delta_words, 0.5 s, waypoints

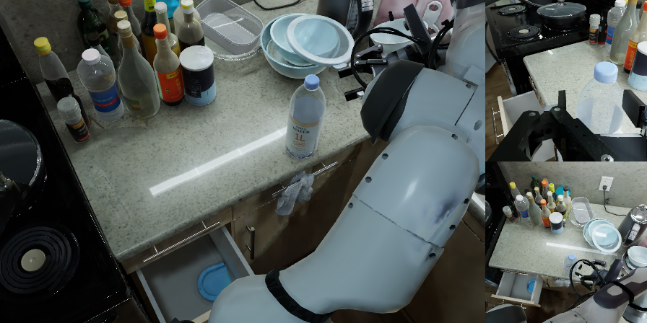R 216 773 706, -93 35 -10, -10 4 99, 62. Camera 1030, 0 83 55, 100 0 0

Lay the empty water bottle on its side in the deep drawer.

R left 14 up 8 away 23 tipaway 2 cw 1 tipleft 2 close 1
